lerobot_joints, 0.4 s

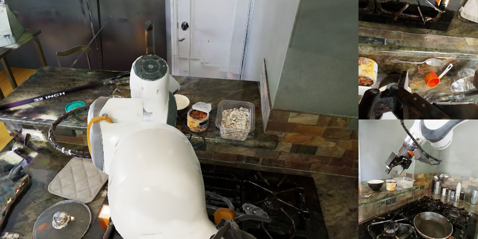R joints 6 -8 13 -120 6 146 2, 611 220 338, 51 21 -84, -23 97 11, 88. Camera -46 -3 882, 78 14 -61, 18 -98 0
{"j1.pos": 6.4, "j2.pos": -7.7, "j3.pos": 12.6, "j4.pos": -120.4, "j5.pos": 6.4, "j6.pos": 146.4, "j7.pos": 2.5, "grip.pos": 100}

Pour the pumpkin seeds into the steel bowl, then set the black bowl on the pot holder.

{"j1.pos": 6.2, "j2.pos": 1.3, "j3.pos": 12.5, "j4.pos": -112.7, "j5.pos": -0.2, "j6.pos": 154.3, "j7.pos": -1.1, "grip.pos": 100}
